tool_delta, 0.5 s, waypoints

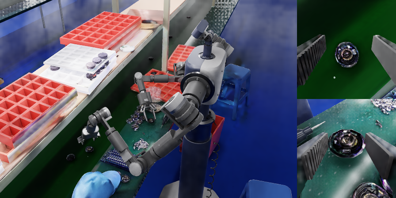R 15 1250 1589, 26 53 -80, -95 -1 -31, 51. L -360 1223 1345, -24 85 47, 89 0 45, 63. Camera 1289, 0 56 83, 100 0 0

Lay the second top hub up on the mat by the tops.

R481499512500500502488 L500500500500500500502
